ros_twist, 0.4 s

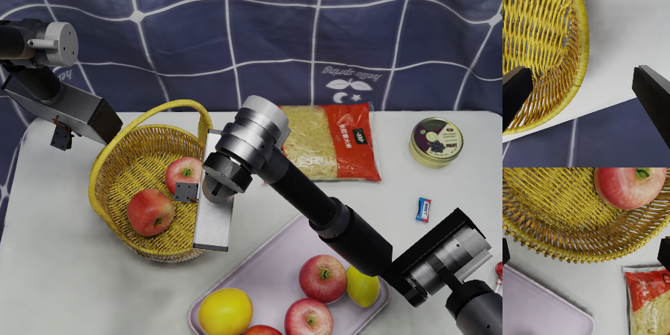R 415 47 155, 33 14 -94, 94 -11 31, 81. L 545 254 142, 17 -7 -98, 42 91 1, 53. Camera 74 -16 883, 48 0 -88, 0 -100 0

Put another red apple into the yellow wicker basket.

finished: true
